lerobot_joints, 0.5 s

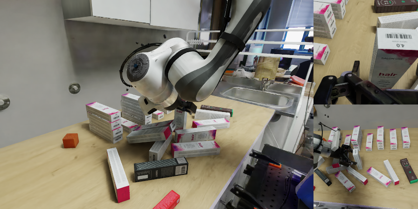R joints 30 13 -4 -132 -55 110 -39, 477 28 104, 13 -80 -59, -98 -17 2, 88. Camera 135 569 365, 62 -70 -35, -75 -66 2
{"j1.pos": 30.1, "j2.pos": 12.5, "j3.pos": -4.3, "j4.pos": -131.5, "j5.pos": -55.1, "j6.pos": 110.3, "j7.pos": -39.4, "grip.pos": 100}

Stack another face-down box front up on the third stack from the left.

{"j1.pos": 31.2, "j2.pos": 12.3, "j3.pos": -4.7, "j4.pos": -131.6, "j5.pos": -57.2, "j6.pos": 109.0, "j7.pos": -37.6, "grip.pos": 100}
